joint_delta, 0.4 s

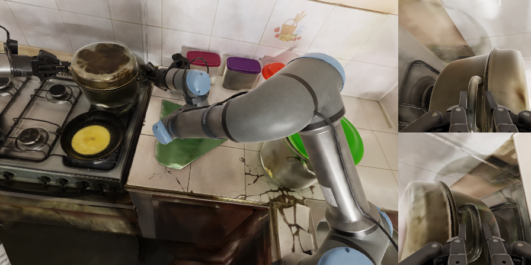R joints -61 -140 -90 20 93 68, 808 -70 88, 73 46 -50, -22 -53 -82, 20. L joints -75 -151 -61 -46 22 -7, 894 226 90, 31 -88 -37, 0 -38 92, 22. Camera 80 3 751, 52 -26 -81, -27 -95 13

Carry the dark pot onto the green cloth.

R485526486487534480480 L496542428592510428500
